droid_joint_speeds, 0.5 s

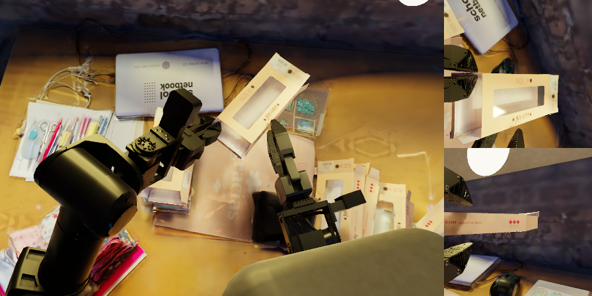R joints 27 -2 23 -117 -79 -5 3, 427 -21 191, 95 30 -3, -3 -2 -100, 56. L joints -5 27 -7 -143 36 84 -3, 432 103 188, 60 -46 -65, -61 -79 1, 2. Camera 152 75 869, 31 2 -95, 5 -100 0

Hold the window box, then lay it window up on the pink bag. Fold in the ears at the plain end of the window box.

[-0.30, -0.06, 0.13, 0.19, -0.12, -0.19, -0.10, 0.66, -0.01, 0.04, 0.00, 0.02, 0.13, -0.04, 0.11, 1.00]
